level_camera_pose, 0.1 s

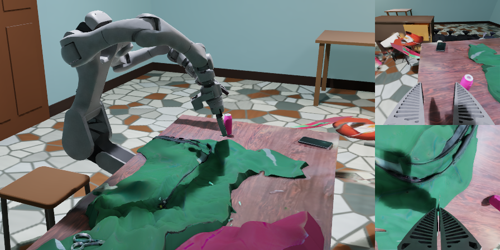R 165 719 1862, 31 95 5, 4 -7 100, 4. L 183 640 2211, 72 58 -38, -47 0 -88, 75. Camera 808, 0 34 94, 100 0 0
R541680715531595505504493600004 L546660803572558462453500412075

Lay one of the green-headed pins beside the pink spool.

R540680725532594510491492599000 L546660803572558461453500412075
